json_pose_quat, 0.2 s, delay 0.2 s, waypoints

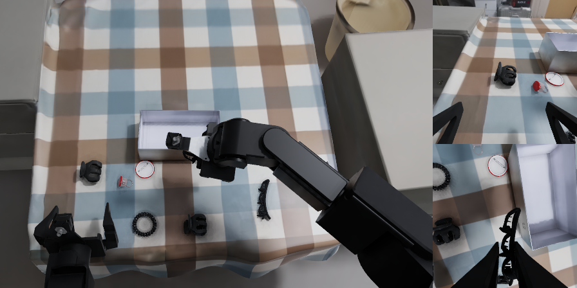R 527 -36 117, 18 26 -95, 97 -20 13, 19. L 450 219 66, 94 -1 -35, 0 -100 3, 99. Camera 224 24 916, 39 -10 -92, -8 -99 7
{"right": {"position": [0.527, -0.036, 0.117], "rotation": [0.043, -0.759, -0.631, -0.156], "gripper": 0.019}, "left": {"position": [0.450, 0.219, 0.066], "rotation": [0.011, 0.822, 0.007, 0.569], "gripper": 0.099}}

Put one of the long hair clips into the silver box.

{"right": {"position": [0.620, -0.017, 0.100], "rotation": [-0.001, -0.739, -0.656, -0.150], "gripper": 0.000}}
